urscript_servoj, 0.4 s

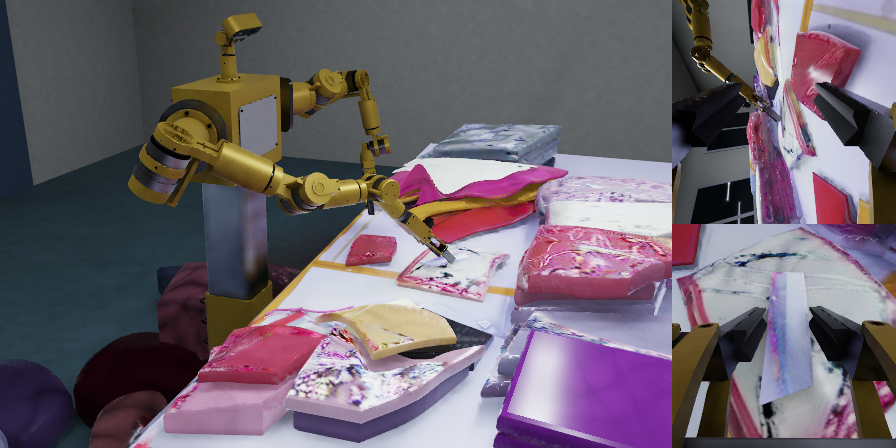R joints -32 109 46 -29 23 41 5, 534 210 63, 47 55 -70, 77 -64 1, 45. L joints 52 -9 27 -91 152 75 -104, 234 435 126, 36 -90 -24, -10 22 -97, 70. Camera 903 -1735 877, -32 88 -34, 94 35 0
servoj([-0.5525, 1.9075, 0.8017, -0.5092, 0.4032, 0.7155, 0.0850]) # right
rq_move(129) # right
servoj([0.9000, -0.1639, 0.4760, -1.5806, 2.6515, 1.3065, -1.8140]) # left
rq_move(60) # left

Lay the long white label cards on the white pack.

servoj([-0.5492, 1.9093, 0.8131, -0.4984, 0.4101, 0.7159, 0.0711]) # right
rq_move(87) # right
rq_move(58) # left
